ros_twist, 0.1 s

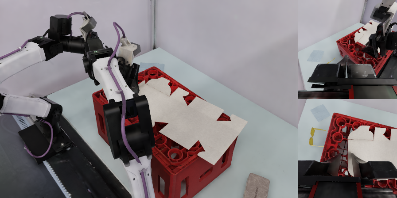R 259 115 234, 82 10 -56, 17 -98 9, 40. L 263 248 287, 75 -65 -14, -66 -75 0, 0. Camera -179 -491 817, 49 58 -65, 77 -64 1

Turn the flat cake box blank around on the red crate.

right_twist: {linear: {x: 0.000, y: 0.000, z: 0.000}, angular: {x: 0.00, y: 0.00, z: 0.00}}
right_gripper: {position: 0.040}
left_twist: {linear: {x: 0.000, y: 0.000, z: 0.000}, angular: {x: 0.00, y: 0.00, z: 0.00}}
left_gripper: {position: 0.000}
